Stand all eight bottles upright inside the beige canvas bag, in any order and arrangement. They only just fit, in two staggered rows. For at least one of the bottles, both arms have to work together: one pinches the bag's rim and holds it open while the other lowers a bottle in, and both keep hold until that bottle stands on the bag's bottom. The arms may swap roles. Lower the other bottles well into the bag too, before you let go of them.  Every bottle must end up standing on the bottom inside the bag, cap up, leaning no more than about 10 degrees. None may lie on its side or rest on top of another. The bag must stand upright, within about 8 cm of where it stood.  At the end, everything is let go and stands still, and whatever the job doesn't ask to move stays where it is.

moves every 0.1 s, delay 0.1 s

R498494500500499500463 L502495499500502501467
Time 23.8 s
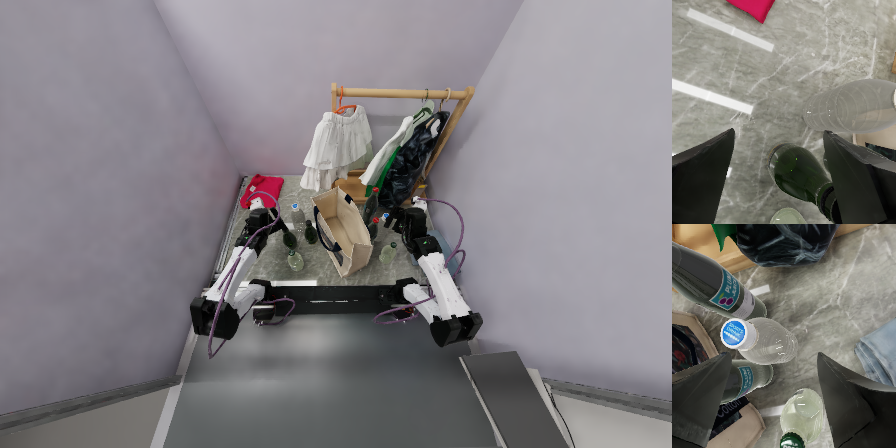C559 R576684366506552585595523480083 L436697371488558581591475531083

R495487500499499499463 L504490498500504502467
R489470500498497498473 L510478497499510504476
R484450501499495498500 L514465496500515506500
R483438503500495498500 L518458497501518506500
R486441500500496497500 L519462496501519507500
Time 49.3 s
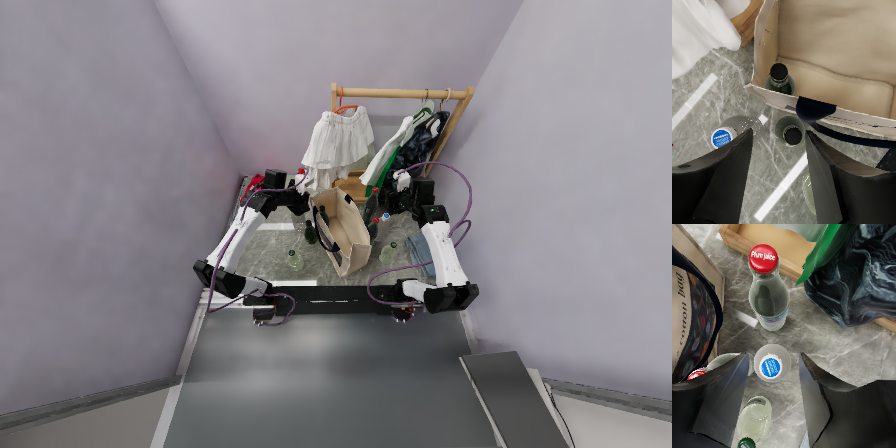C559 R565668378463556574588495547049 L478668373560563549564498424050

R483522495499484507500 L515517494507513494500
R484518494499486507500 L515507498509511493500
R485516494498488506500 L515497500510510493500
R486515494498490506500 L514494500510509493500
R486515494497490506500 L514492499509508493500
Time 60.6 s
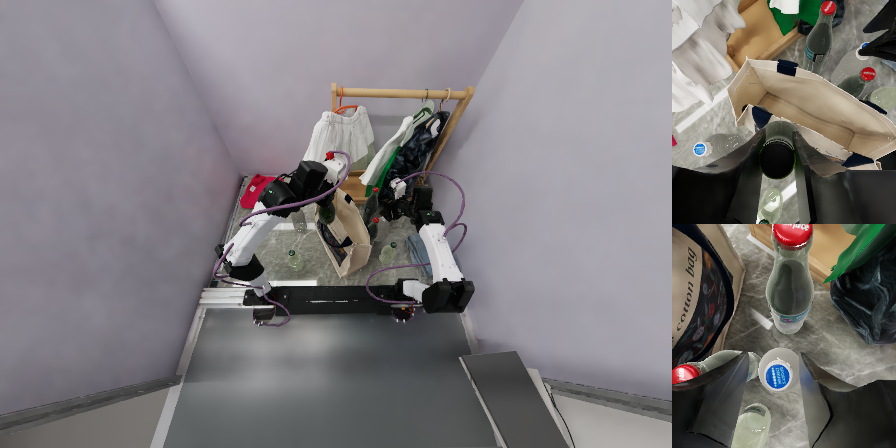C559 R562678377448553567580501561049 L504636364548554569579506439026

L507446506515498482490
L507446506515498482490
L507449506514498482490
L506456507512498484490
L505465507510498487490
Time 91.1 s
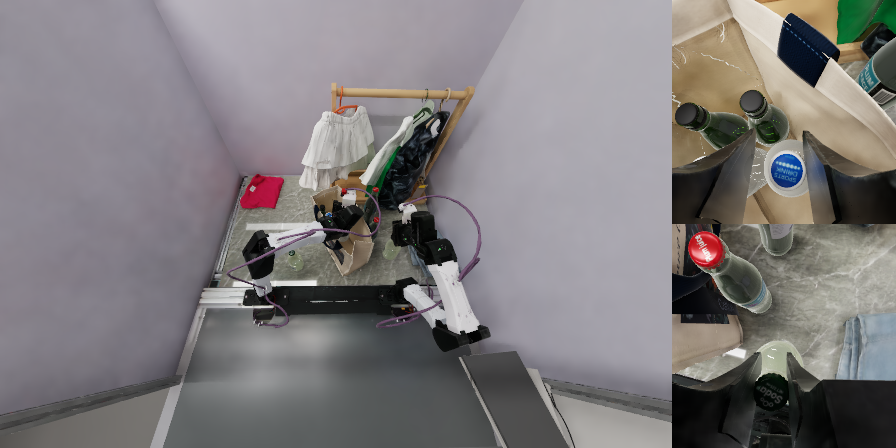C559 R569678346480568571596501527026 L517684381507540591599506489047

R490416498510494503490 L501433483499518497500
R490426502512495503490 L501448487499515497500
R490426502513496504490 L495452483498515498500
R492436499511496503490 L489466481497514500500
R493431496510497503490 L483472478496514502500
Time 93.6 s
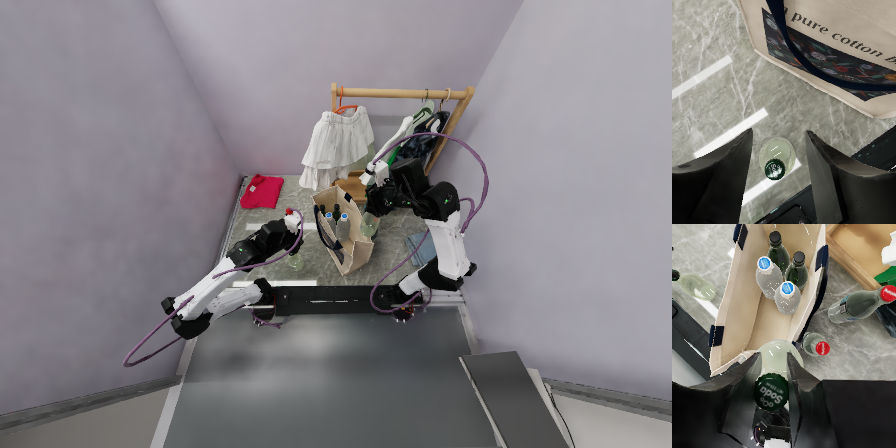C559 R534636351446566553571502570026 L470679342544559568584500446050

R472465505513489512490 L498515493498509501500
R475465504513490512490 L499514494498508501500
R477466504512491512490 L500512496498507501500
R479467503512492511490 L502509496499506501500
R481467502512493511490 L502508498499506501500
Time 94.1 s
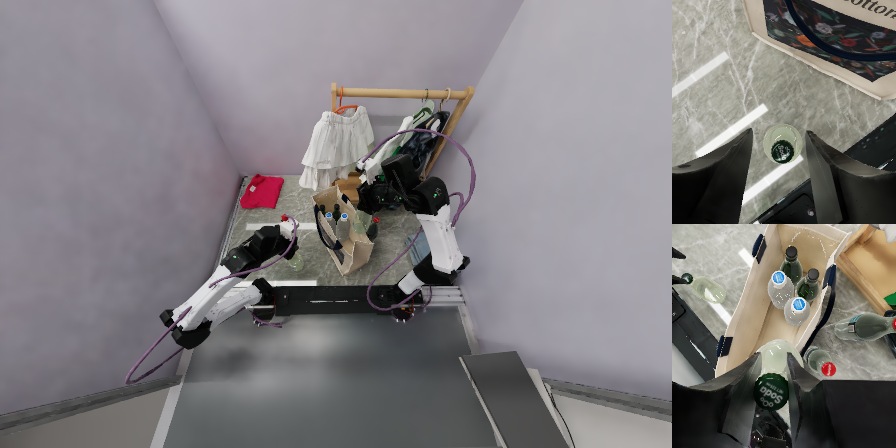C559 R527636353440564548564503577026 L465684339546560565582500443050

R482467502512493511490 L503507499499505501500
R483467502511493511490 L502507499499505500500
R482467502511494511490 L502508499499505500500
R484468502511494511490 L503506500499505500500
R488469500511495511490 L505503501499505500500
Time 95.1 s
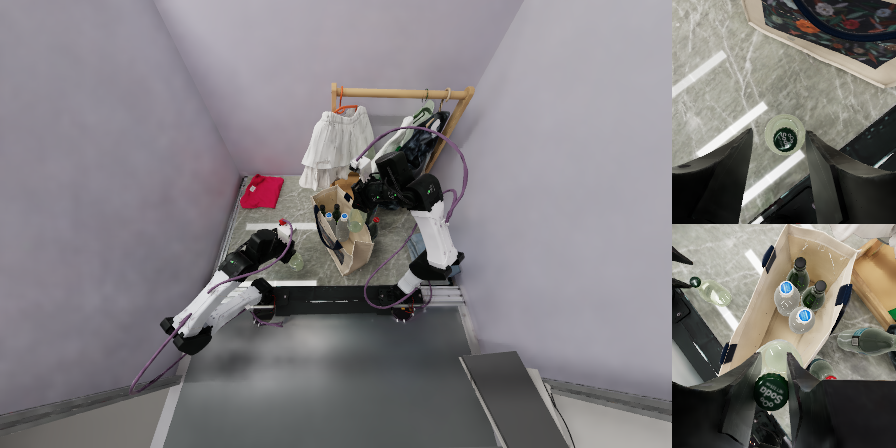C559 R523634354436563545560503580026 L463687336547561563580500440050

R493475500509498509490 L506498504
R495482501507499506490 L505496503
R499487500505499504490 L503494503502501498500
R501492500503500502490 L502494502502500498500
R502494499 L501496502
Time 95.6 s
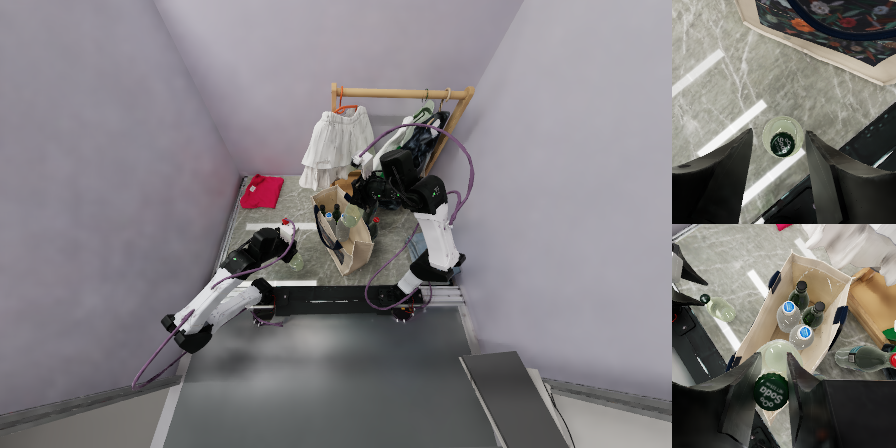C559 R520629355431555547557501582026 L464688337548562561578500438050

R503496499 L500497501
R502497500 L500497501
R502499500 L499498500
hold
R500502502
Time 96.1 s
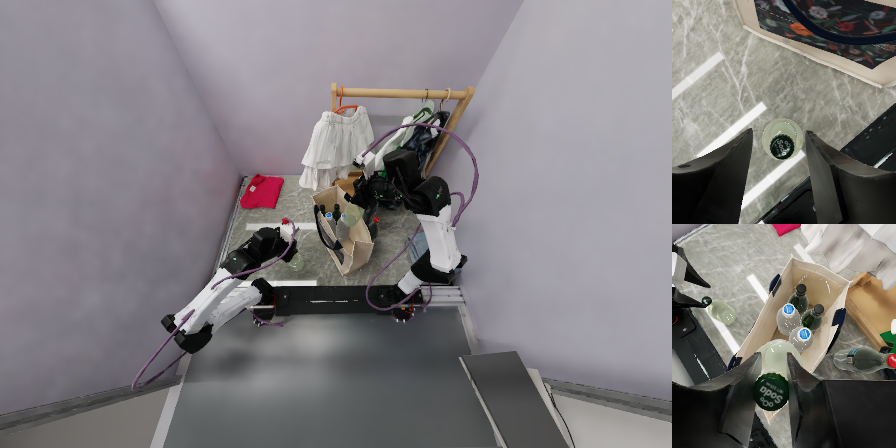C559 R521627354430552548557501582026 L465687337549562562578500438050

R500502502
R500502502
R499506503 L500502500
R498510503 L500505500
R495521505498501498490 L501514501
R494531505497501497490 L503523502
R491541506497501496490 L503533501
R488546506498501497490 L503535502
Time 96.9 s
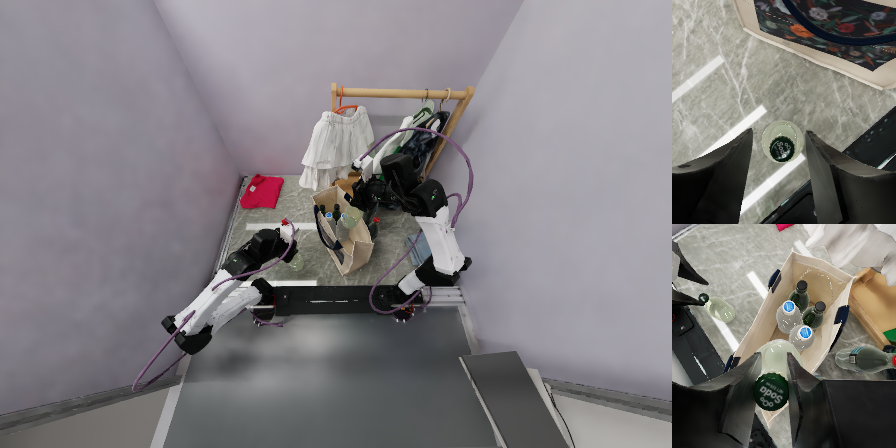C559 R520633354431555547557501582026 L465690337550560562578500438050

R489535505 L503526502
R488534506500501499490 L503520503
R488533506 L503517503
R489532505501501500490 L503516502
R489539504498501498490 L502516501
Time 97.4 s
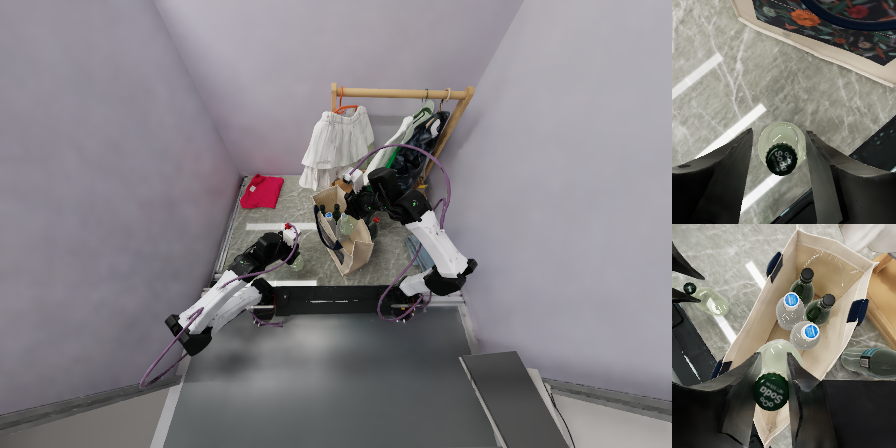C559 R517647355432558546556500583026 L466697338549561562578500438050

R488541505498502497490 L501514500
R489537505498502498490 L501512500
R490542504497502497490 L500511499
R491543504497503497490 L500510499
R492537503498503498490 L500510499
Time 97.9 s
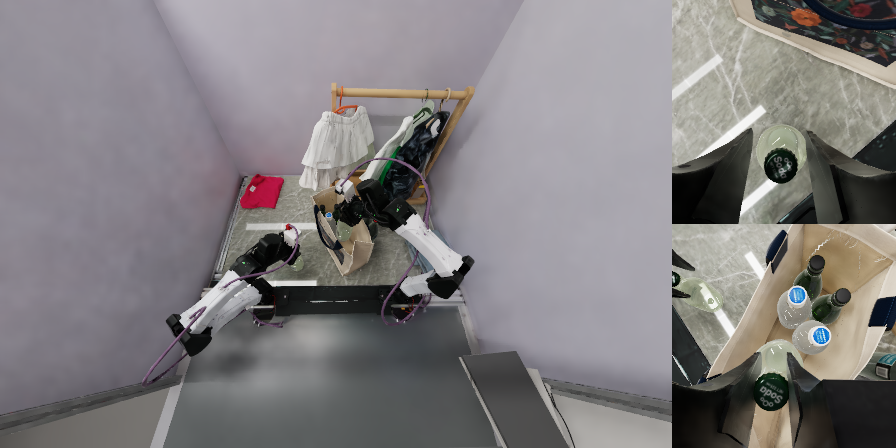C559 R513661357434561544555500583026 L466699339550560563578500438050

R493540502498503498490 L500511499
R494542502498502498490 L500511498
R495545503 L499509498
R496546503 L499505499
R497544502500502500490
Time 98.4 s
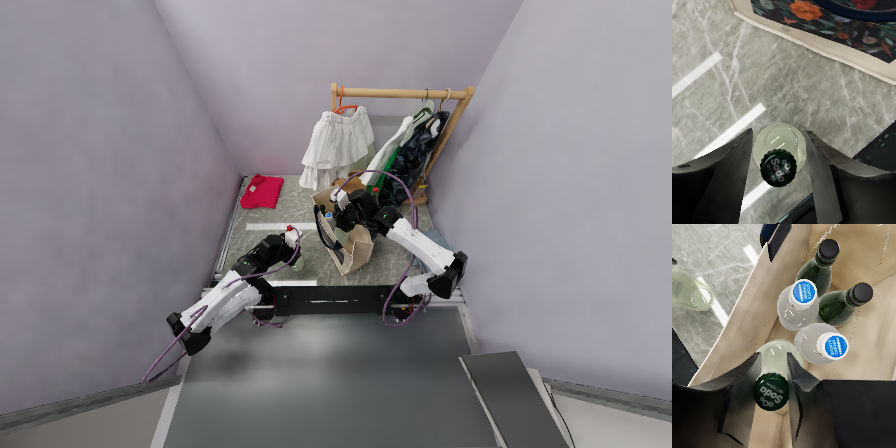C559 R510677358436564543555500584026 L466701338549561562578500438050

R497541502
R496536503502502503490
R495531503503502503490
R494523505504502505490
R493518506504502506490
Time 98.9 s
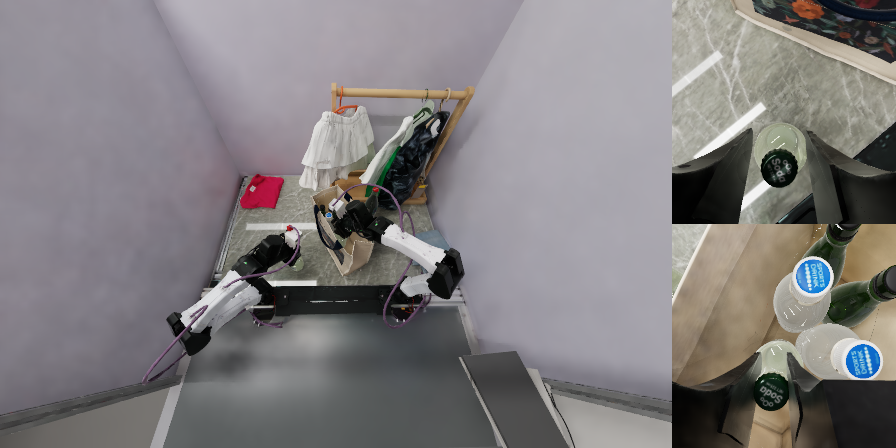C559 R508692359435563543555499583026 L466701338549561562579500438050

R492515507505502506490 L500500500500500500460
R492514507505502506490 L500500500500500500460
R494514507505502504490 L500500500500500500460
R495515506504502503490 L500500500500500500476
R497518504502502502490 L500500500500500500476
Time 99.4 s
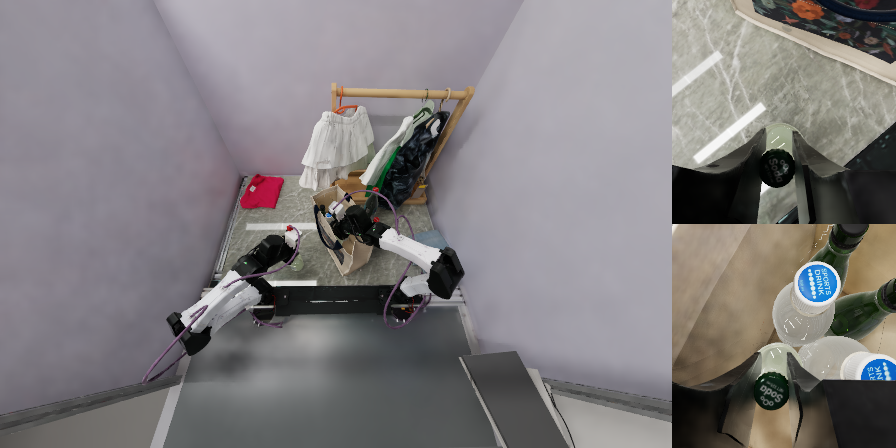C559 R505695361431556546555499583026 L466701338549561562579500438025

R499521503 L500500500500500500476
R500522502
R500520501
R500518501
R500516501
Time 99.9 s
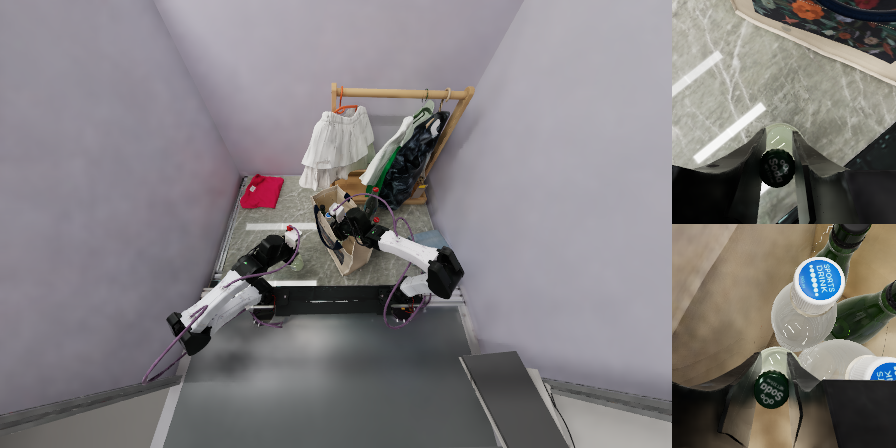C559 R505698362430553548556499583026 L466701338549561562579500438026

R500514501 L500496500
R500514501 L500492500
R500514501499502498518 L502480500501501500490
R500512501499502498518 L504467500501502500490
R501508501500501499517 L507452500502504499490
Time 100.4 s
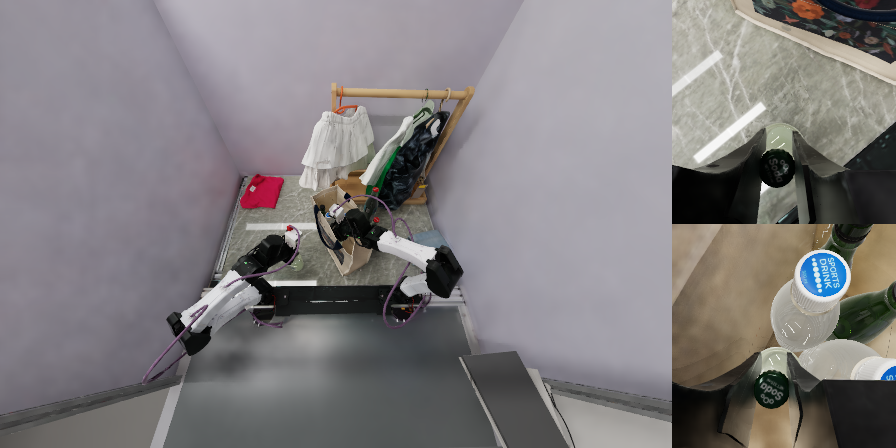C559 R504699363429551549556498583033 L466701338548562561579500438026

R507516496496501495500 L511438502505505496490
R511524491493501492500 L515429506509505493490
R512524490491501491500 L518424506511506490490
R512521490491500491500 L519426505510507491490
R511518489492500491500 L519428504509507492490
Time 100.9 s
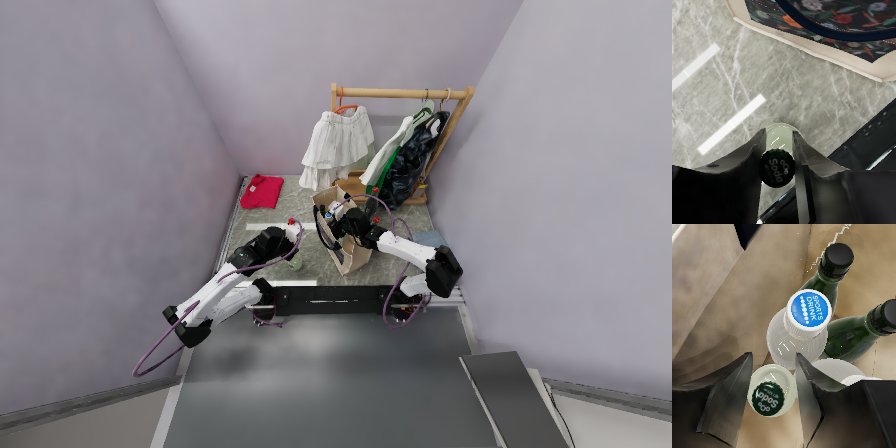C559 R502695365428545552557496582043 L468689337548566558577500436026

R510515490492500492500 L515441503508506493490
R510499491493500493500 L518433503509507492490
R509483492494501494500 L519423503510507491490
R511460492494503496500 L523409504511508490490
R510463492496503497500 L520422504511506489490
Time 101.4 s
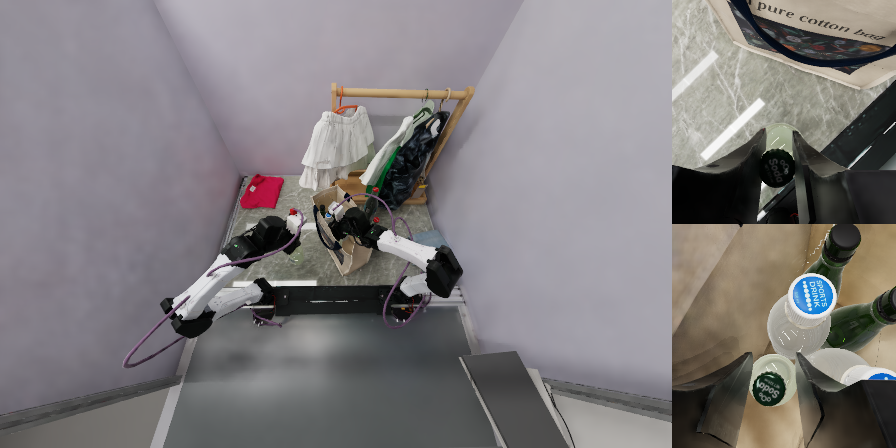C559 R503695364430550551557497582043 L473673338552565556573500432026

R514456489495504497500 L518422503511506489490
R518454486493505496507 L516424501509506491490
R520446485492507495507 L520413501509507491490
R518459487493506496506 L518425502510506490490
R528469486493506496500 L518428501511505489490
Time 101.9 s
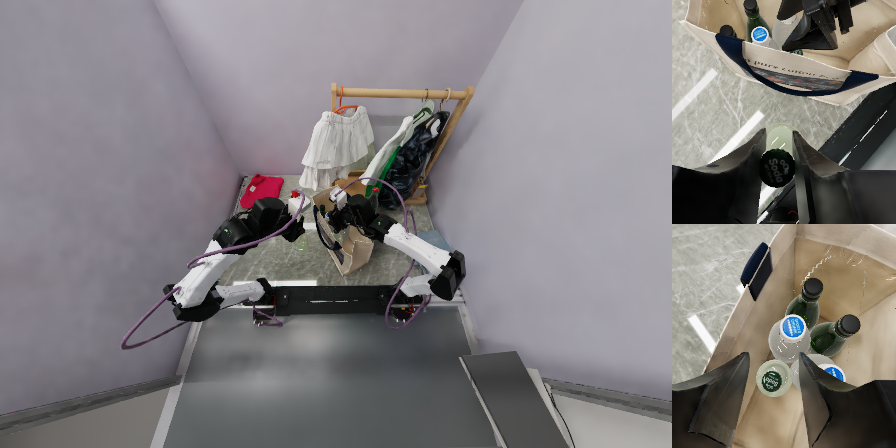C559 R504672365431546555562498579049 L480650340558559556569500428026

R538481487493506496500 L518433499509505490490
R549486491494506497500 L526437502508504491490
R556483495498506501500 L535441508510503489490
R554486496499504502500 L533455508509501489490
R551493493500501502500 L534466510508499490490
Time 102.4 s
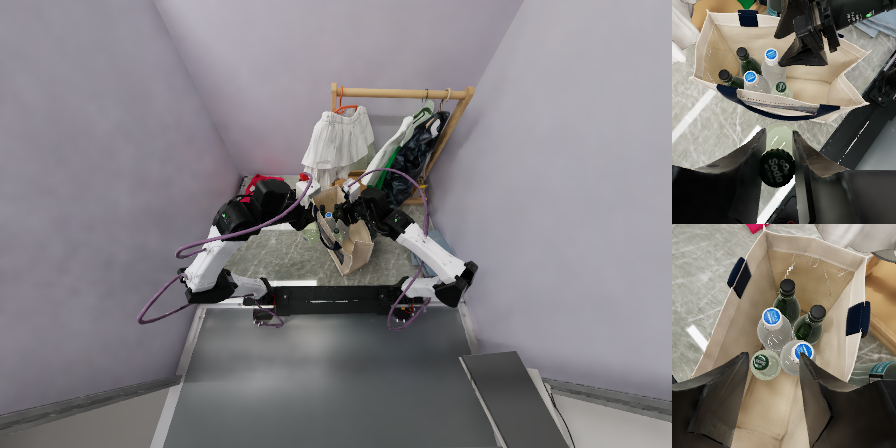C559 R516661365435543562569499573050 L490634341564555553564501423026

R547505492498498500500 L536468512508497489490
R547512494497497500500 L540467515510497488490
R543516494498496500500 L544464517510496486490
R536518491498495501500 L543460518511496484490
R527519489498494501500 L539456517512496482490
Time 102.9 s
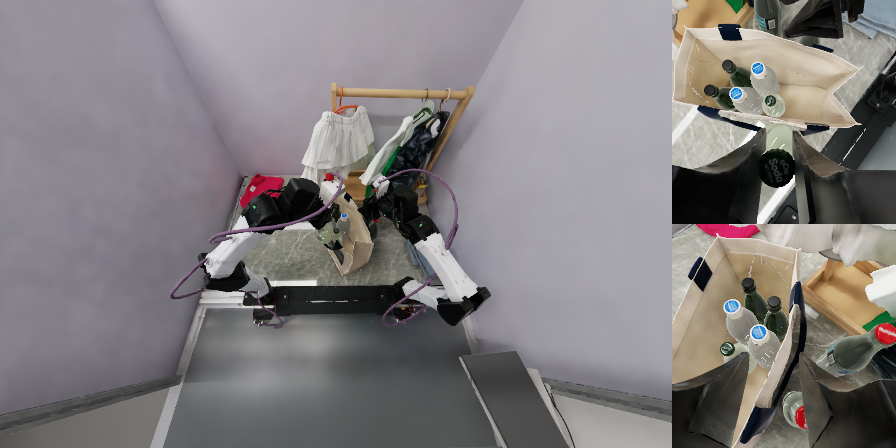C559 R536657367437535569574499567050 L504638344561559552563503422026

R520515490499493501500 L533454515512496481490
R511512491498493501500 L522453512512497481490
R508514491498494501500 L518452510511497481490
R506516491497494500500 L517451510511497481490
R508518492497495500500 L519451509511498481490
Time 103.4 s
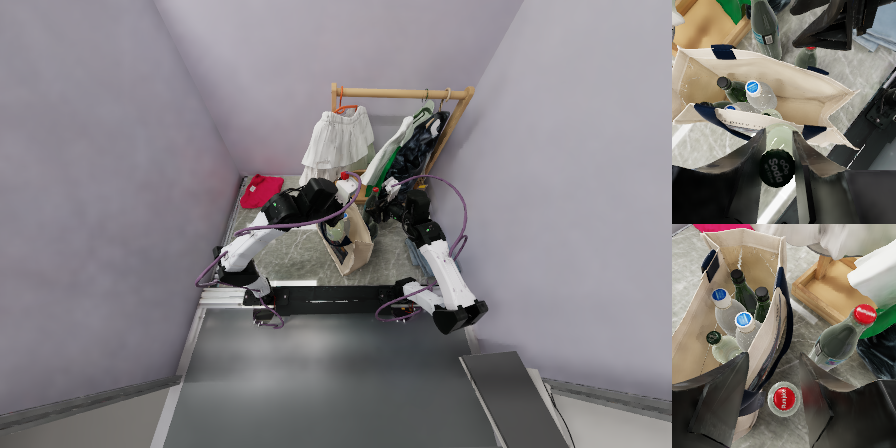C559 R544659367435531570573499568050 L513639347561558554564505423026

R507516492497496500500 L521452509511498481490
R506515492497496500500 L521453508510499481490
R505515491497496500500 L521452507510499480490
R505514492497497500500 L521451507510499480490
R505514492496497500500 L520452506509500480490
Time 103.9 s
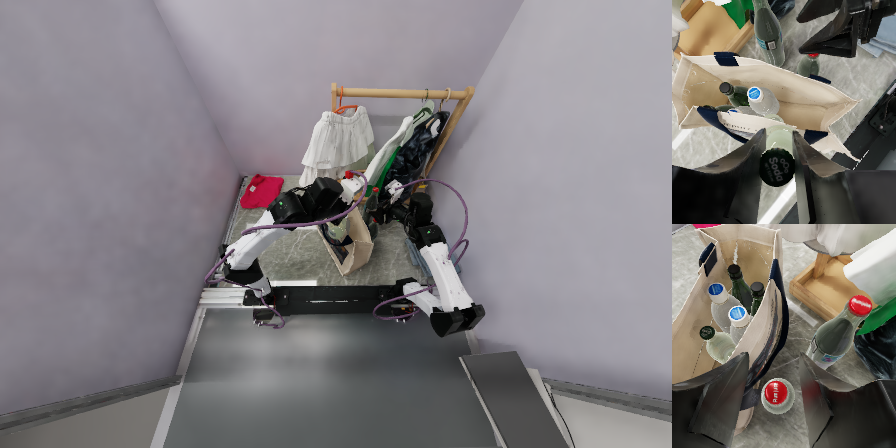C559 R546661367435530570573499569050 L516639348559558556566507425026

R503514492496497500500 L520451505509500480490
R502513492496497500500 L518452504509500480490
R501513492495497500500 L515452502509501480490
R501512492495497499500 L514453501508501480490
R501511492495497499500 L513453501508501480490
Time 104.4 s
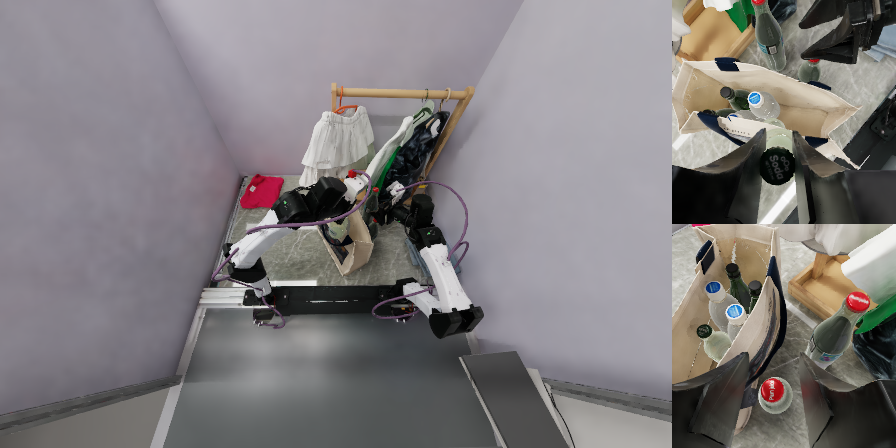C559 R547662367434528570573499569050 L518639349559557558566507425026

R501511492495497499500 L513452501508501480490
R500511492495497499500 L513454501508501480490
R500511492494498499500 L513457502507501482490
R500511492495498499500 L513467502506501485490
R500509494495499499500 L507477502505500490490
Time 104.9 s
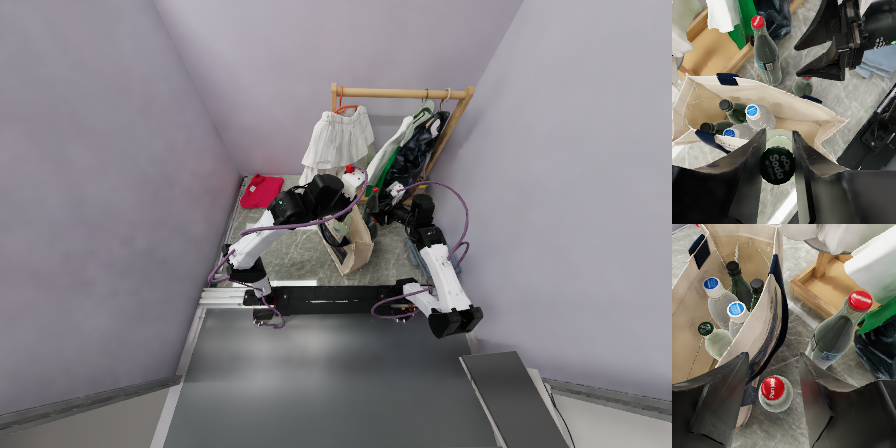C559 R548663367433529568571499570050 L520631349565548559566503425026

R501506496 L502490505503499496490
R500503499 L498499504
L495503503
L495504503
R500498501 L495504503
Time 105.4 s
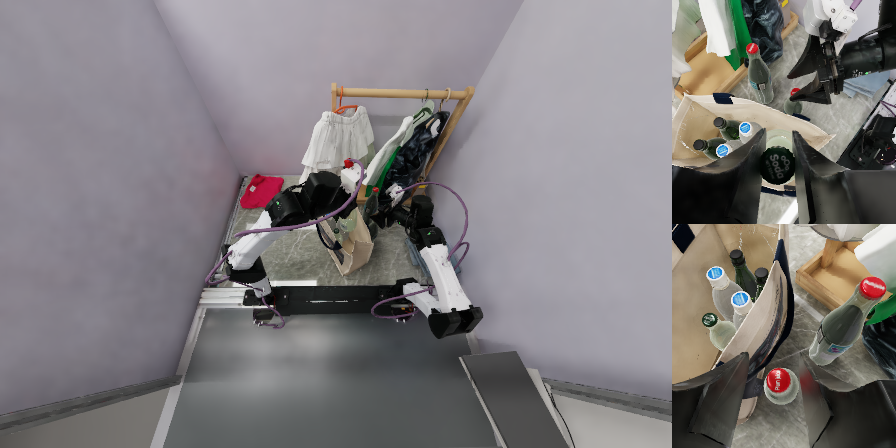C559 R548665365433533566570501571050 L523626349569541560566499424026

R500498501 L496504502
R500498501 L497504500
R500498501 L497504500
R500498501 L497504500
R500498501 L497504500
R500498501 L497504500
R500498501 L498503500
R500498501 L499502500
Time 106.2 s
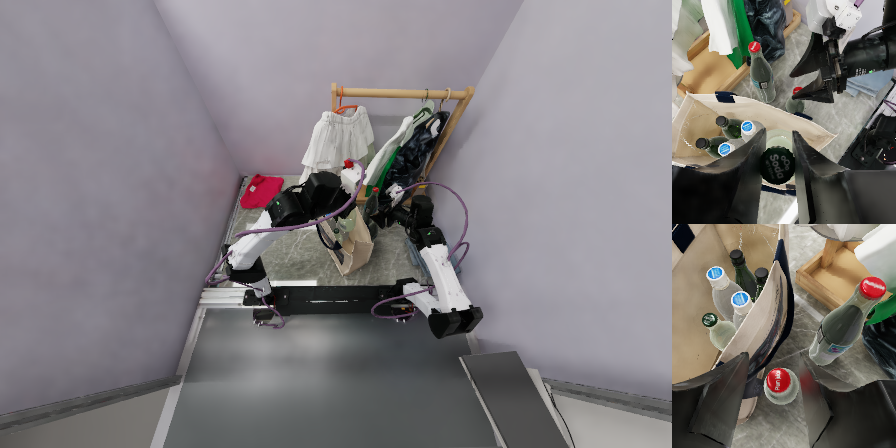C559 R548665365433533566570501571050 L522627349568542560566500425026

R501498502
R501498502
R501498502 L500498500
L500498499
R500502501 L500502500
R500505502 L501506500
R499514502 L503516502499499501490
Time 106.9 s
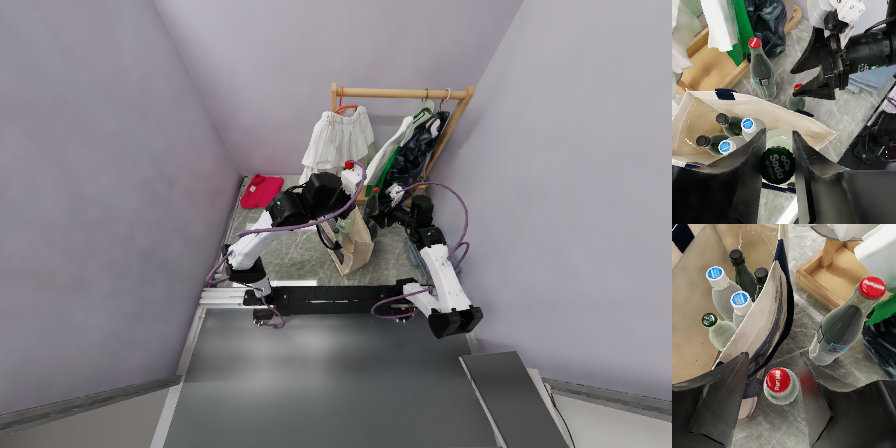C559 R548665365433533566571501571050 L522629349567543560566501425025

R499523502 L506521504498499501490
R499532502 L512527507497495502490
R499532502 L516532509495491503490
R499525502 L518536510492486504490
R499519502503500501500 L521542513489482506490
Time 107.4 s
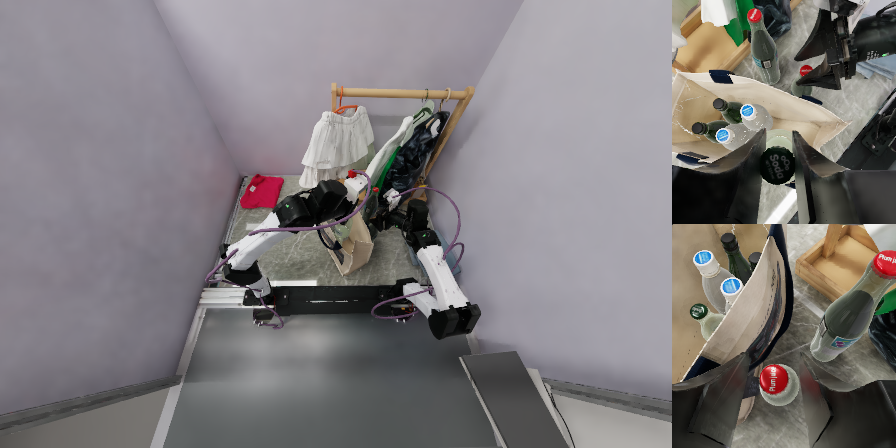C559 R548675366433534566571502570050 L521638350562551560569503428025

R499511502503500501500 L521540510490485506490
R499507501503500501500 L517545509488484508490
R499505500 L507546507488482508490
R500506499 L500532505491484506490
R500506499 L499537506490482507490
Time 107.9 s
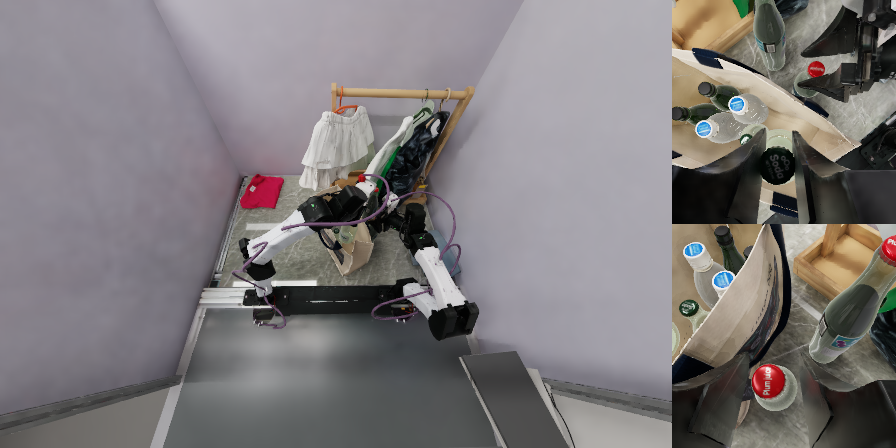C559 R548678367433532567571501570050 L528652354547561563580500440025

R500505499 L498543506488481508490
R499504498 L498537505489484508490
R499505498 L497546505488482509490
R499505497 L494551505487481510490
R500505498 L492554505488481509490
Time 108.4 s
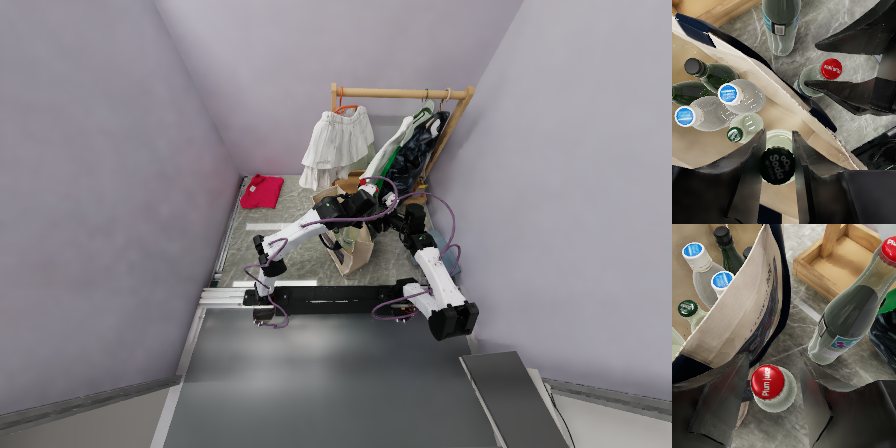C559 R548678367433532567571500570050 L530663356534570563589498454025

R500502498 L491557505488482509490
L489557506490484509490
L488559506492486509490
L490560507494488508490
L491557506496490507490
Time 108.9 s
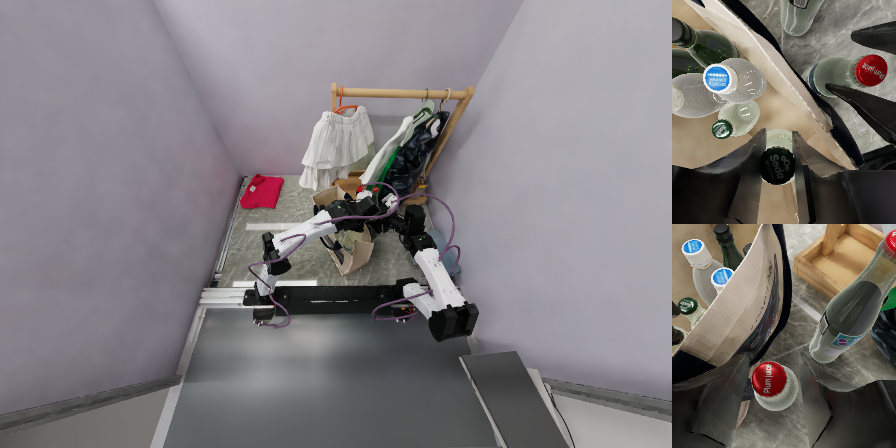C559 R548679367433532567571501570050 L529679358521577560595499468025

L492545506499491505490
L492532506502492503490
L491520507506493501490
L490512507509495501490
L488505507512496501490
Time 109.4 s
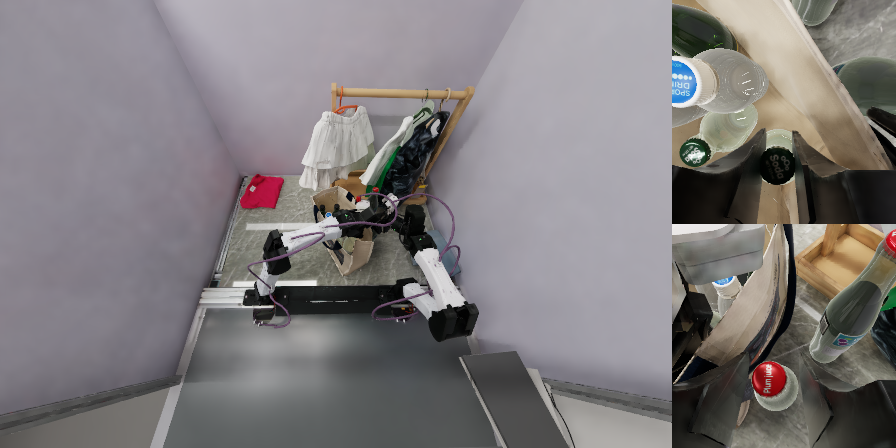C559 R548679367433532567571501570050 L530696360515578560597501474025

L489497507513497501490
L489494508515497500490
L491495507515498501490
L491497505515498502490
L492498505515499502490
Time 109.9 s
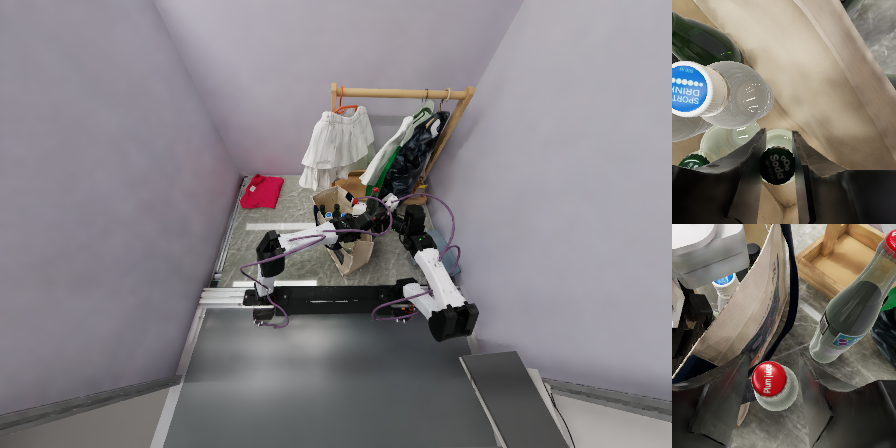C559 R548679367433532567571501570050 L528698363516569570597501477025

R500501500500500500460 L492498506515498502490
R500501500500500500460 L492498507515498502490
R500501500500500500461 L492497506513498502490
R500501501500500500475 L491498506511497503490
R500501500500500500476 L490502504508497504490
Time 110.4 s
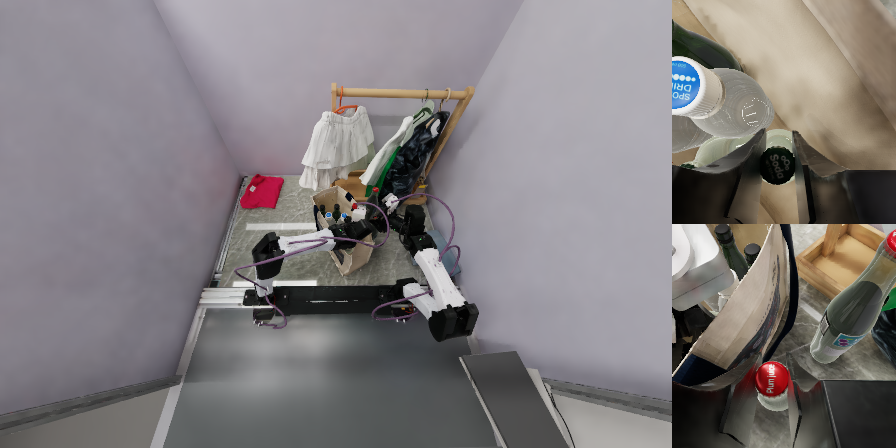C559 R548679366433532567571501570025 L529700365519559578597502476025

R500501500500500500476 L490505502506497505490
L490507500504498505490
L489509498502498505490
L489509497501498506490
L488509497501498506490
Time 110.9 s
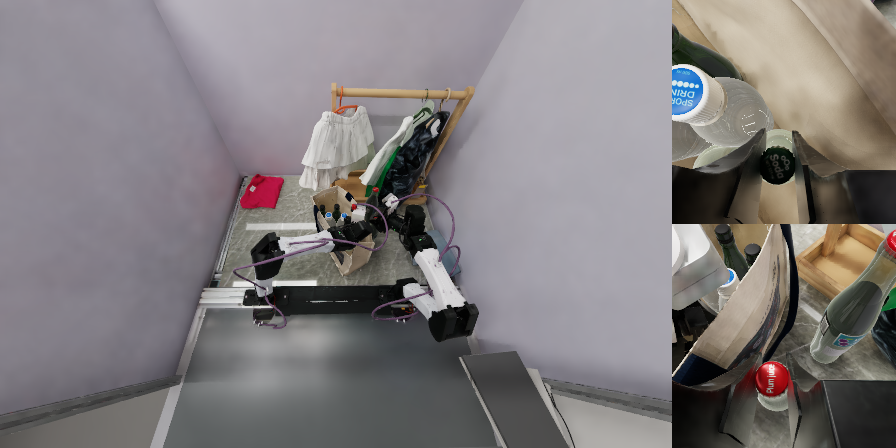C559 R548679366433532567571501570025 L529700366519554582597501476026

R500496501 L489509497500498507490
R500493501 L489509497500498507490
R501479500500502500490 L489509497500498507519
R502466500500503500490 L489509497500498507519
R504452499501506501490 L489509497500498507518
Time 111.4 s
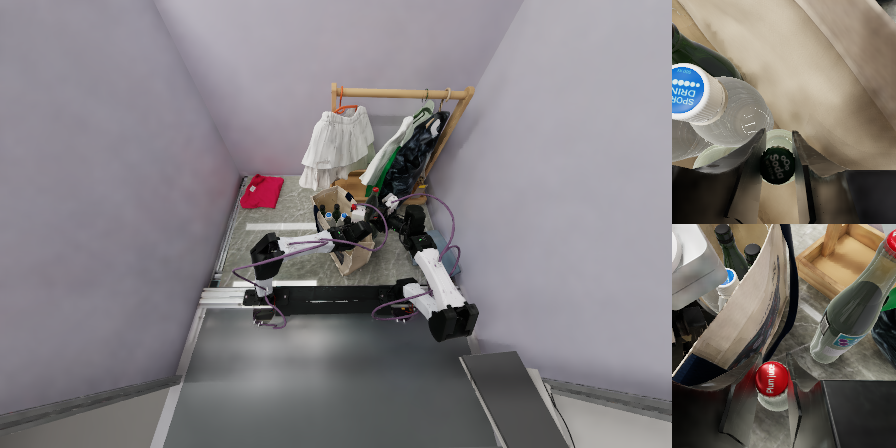C559 R548679366434533567571501570025 L529699366519553582597501477033

R504437499503508502490 L489513496498499507500
R503426500508509503490 L490517496497499508500
R500428503513506504490 L490517496496500508500
R500419505516506505490 L491513496496500507500
R501415505517507505490 L492508497497500506500
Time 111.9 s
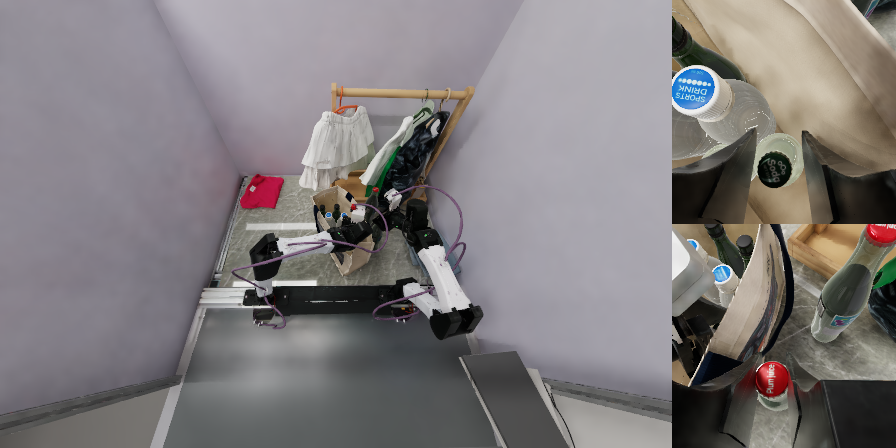C559 R550674364441543569578506563025 L528698366518552584598502478043

R500420505517506505490 L495506498497500504500
R498428505518503506490 L498504499498500502500
R499426505518504506490 L500499500
R501413502518507506490 L502482499499502500500
R500412503518506506490 L503481499
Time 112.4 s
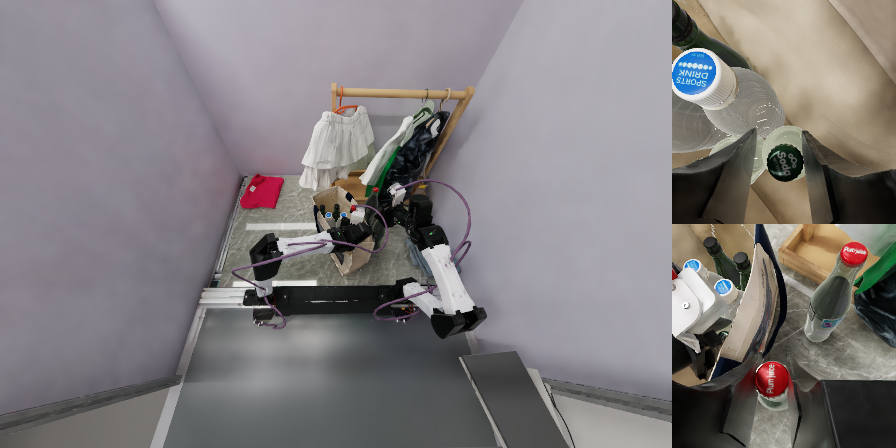C559 R552666364446544572582506557025 L526700365515554583597507478043

R499417504521504507490 L504481500
R501412502521505508490 L506468500500503497500
R501427502518504506490 L505471500500503496500
R502408500519506507490 L507450497500507495500
R500413501521504507490 L506458496500506495500
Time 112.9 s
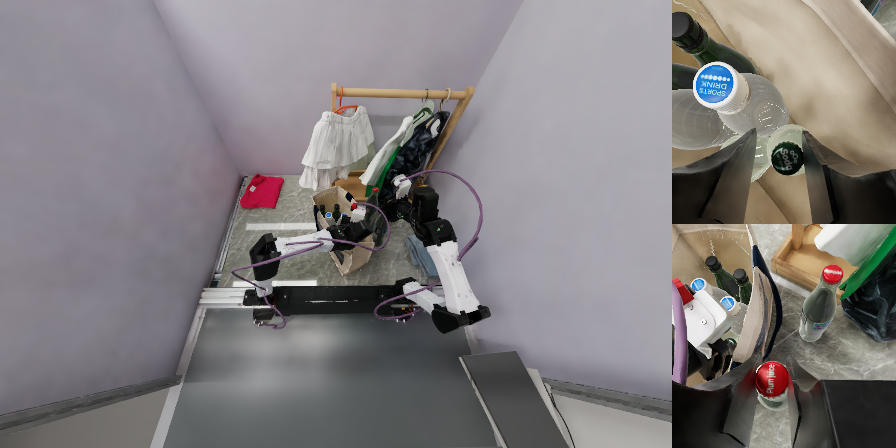C559 R552654364451543576585505552025 L525695365514555582597510477043

R500423500520503507490 L507466496499506495500
R501417499520504507490 L507458494498509494500
R501428498517504507490 L508469494497508496507
R502409497519505507490 L509452491497512494507
R502416498521504508490 L509460491498510494506
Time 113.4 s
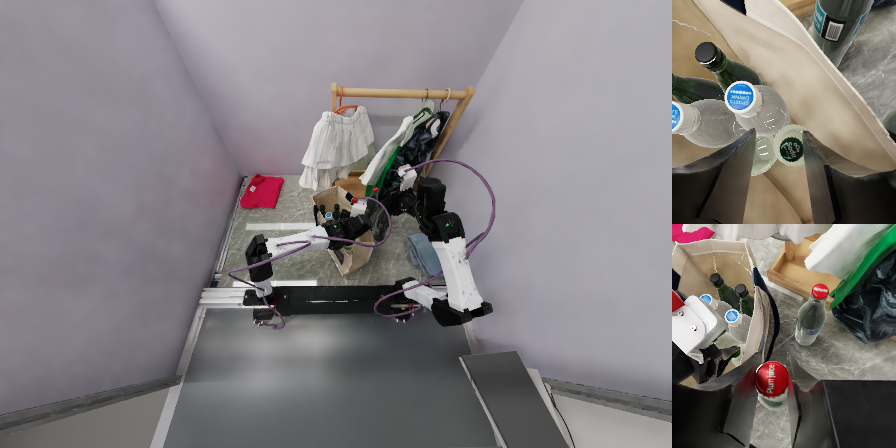C559 R553643364455542579587503549025 L525684364518554582596509473047

R502426497520503507490 L507469492498509494500
R504420496520505507490 L507460490498511494500
R503411493518506507490 L498458486496514495500
R502412494519505508490 L500462487497513494500
R502423495521503509490 L500472489497510494500
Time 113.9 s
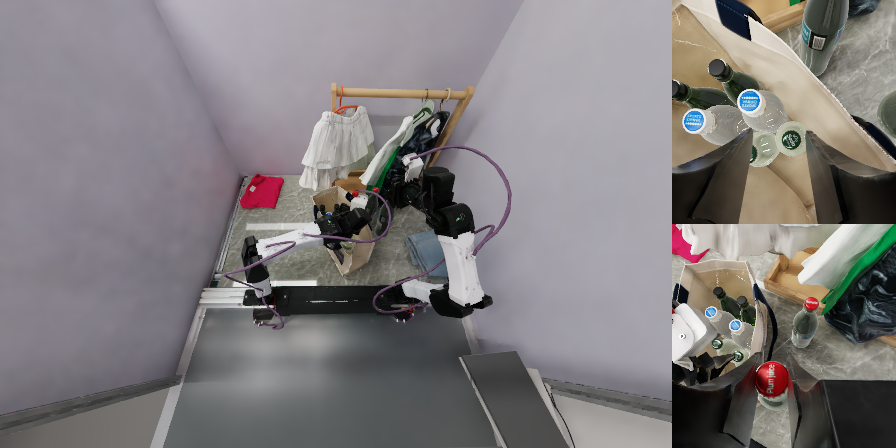C559 R553629364458540581589502545025 L524673361526555580593507465050

R504426491520504509490 L494471487497512495500
R498432489517501507490 L485481485496513497500
R490426486518498508490 L474483481496515497500
R486430486520496509490 L469485480497515495500
R482443483517492510490 L467490478497515496500
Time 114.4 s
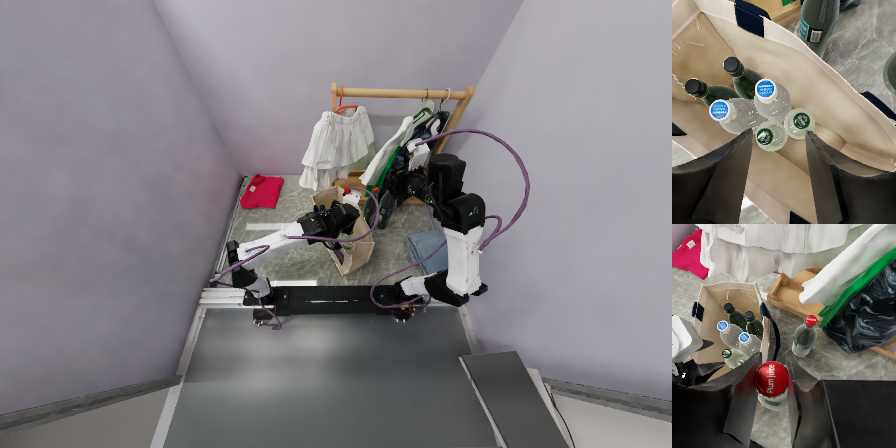C559 R550617362457536583589501546025 L516665357534555576590505456050

R479453482515490509490 L470495479497516497500
R476458483515488509490 L473500480497517498500
R471456482515486510490 L473502480497517498500
R469454482516484512490 L472500479497517498500
R468455482516484512490 L473499478497517498500
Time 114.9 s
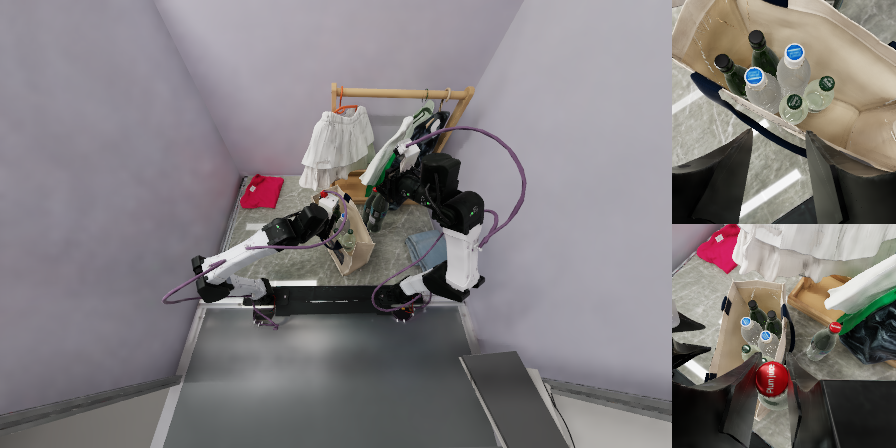C559 R541616357446537576582501558025 L498663351543556571584504446050

R468457483515483512490 L475500479496517498500
R470457485515485512490 L481501480496516499500
R474458489514487513490 L487503483496516499500
R478457491515489513490 L493504484496515499500
R482456492515490513490 L497505487496513499500
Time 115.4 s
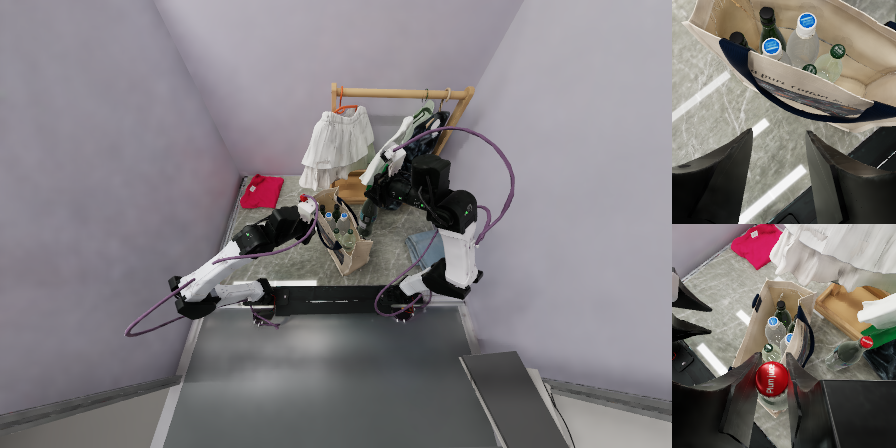C559 R531616352434537566571503570025 L483662345550556566579503438050

R485455494515492513490 L503503489497511499500
R484455494514492514490 L505501491497510498500
R484455494514492514490 L505501492497510498500
R484455494514492514490 L504501493497509498500
R486454493514492514490 L503500493497509497500
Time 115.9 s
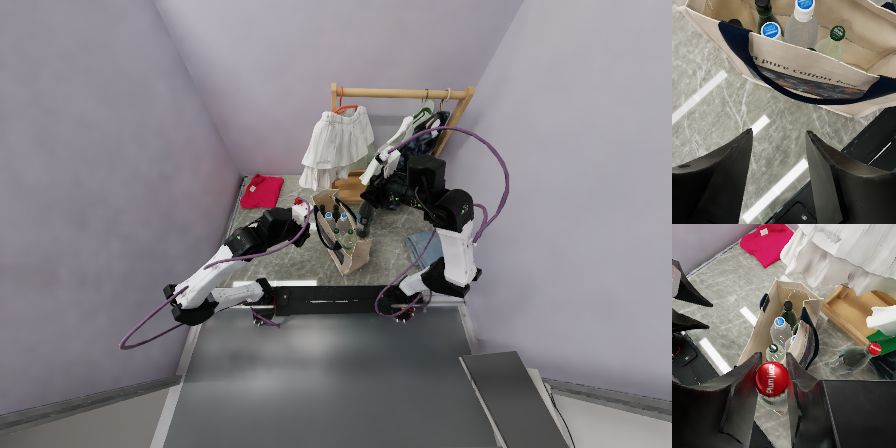C559 R528617351431538562568502574025 L479663343552558563575503434050

R486453493514492515490 L504500492498509497500
R486453493514492515490 L504500493498509497500
R487453493514493515490 L507500494498508497500
R488453493514494515490 L509499496498507497500
R489452494514494515490 L512499497497507497500
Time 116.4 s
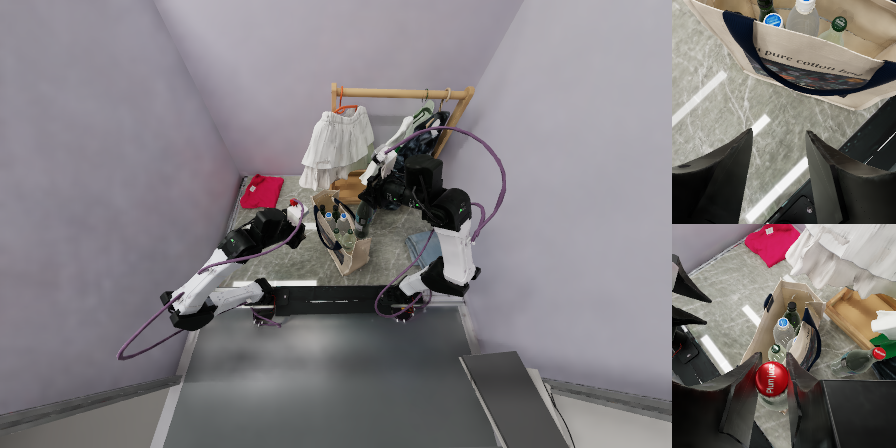C559 R526617350429538560565501576025 L476663341554558561573504432050

R490452494514495516490 L512500498497506497500
R491453495513495516490 L512499498498506497500
R491453495513495516490 L512499498498506497500
R492453495513495515490 L512498499498505497500
R492455496513496515490 L510498500499504497500
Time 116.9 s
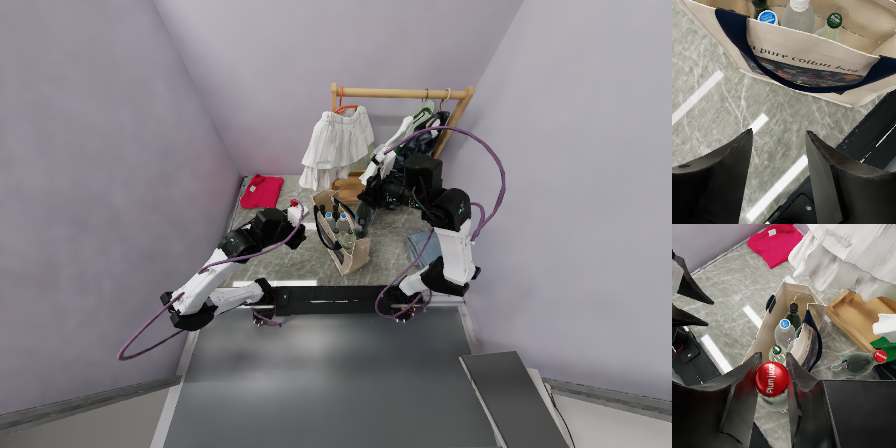C559 R526616350428537559564501577025 L477663340556559559571502430050

R493460498512497514490 L507496501500502497500
R496470504510500510490 L504494501502501497500
R501479507508503506490 L502493502502500498500
R504485507507504504490 L501494502
R505488506506504503490 L500496501
